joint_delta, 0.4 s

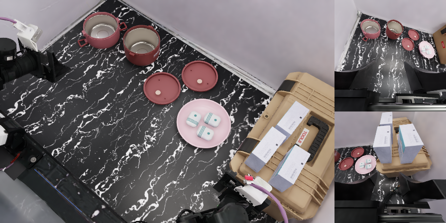R joints -31 52 46 -10 -30 -3, 310 -389 258, 97 0 -26, -1 -100 -6, 67. L joints -2 40 48 -32 0 -14, 255 290 247, 92 -2 -39, 8 -97 24, 92. Camera -17 -356 1131, 37 27 -89, 63 -77 3

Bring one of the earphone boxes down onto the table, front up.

R517527529537507495499
